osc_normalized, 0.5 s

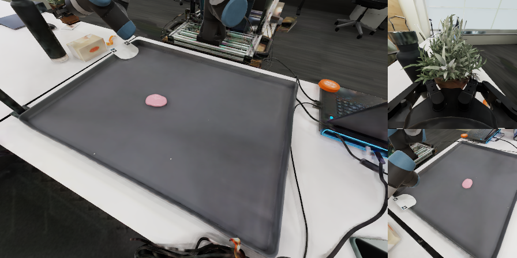R 443 -502 159, -9 -92 -37, -100 9 0, 70. Camera 921 311 408, -55 -24 -80, -43 90 3

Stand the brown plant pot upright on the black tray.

[0.071, 0.088, -0.048, 0.029, -0.007, -0.003, 0.29]
